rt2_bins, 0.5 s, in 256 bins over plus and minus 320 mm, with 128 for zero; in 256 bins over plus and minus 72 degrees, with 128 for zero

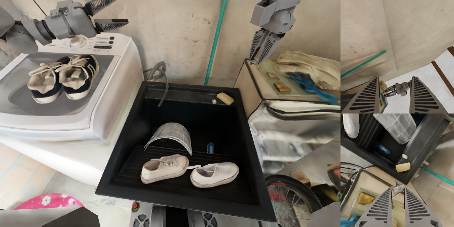R 568 -336 252, 5 -7 -100, 91 40 2, 32. L 652 192 404, 35 -93 12, -35 -1 94, 80. Base. Head 0 51. Camera 44 23 546, 64 -1 -77, -2 -100 -1

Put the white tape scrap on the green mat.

0 111 63 113 128 129 128 193 128 128 128 128 128 128 82 128 128 128 128 128
